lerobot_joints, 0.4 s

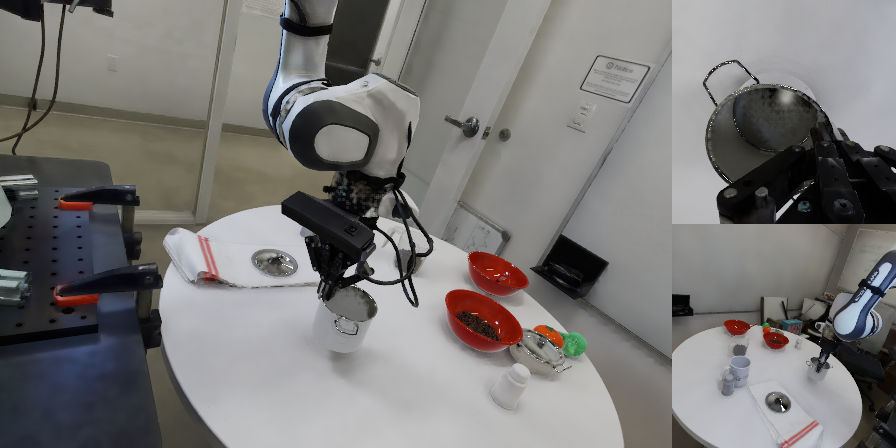R joints -12 36 0 -134 -4 171 -32, 477 -92 94, 0 0 -100, -41 91 0, 3. Camera 123 -516 476, 56 72 -42, 83 -48 28
{"j1.pos": -11.8, "j2.pos": 35.9, "j3.pos": -0.1, "j4.pos": -134.4, "j5.pos": -3.7, "j6.pos": 171.1, "j7.pos": -32.0, "grip.pos": 3}

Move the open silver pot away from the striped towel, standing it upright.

{"j1.pos": -20.7, "j2.pos": 35.4, "j3.pos": 0.6, "j4.pos": -135.6, "j5.pos": -6.0, "j6.pos": 171.8, "j7.pos": -38.2, "grip.pos": 0}
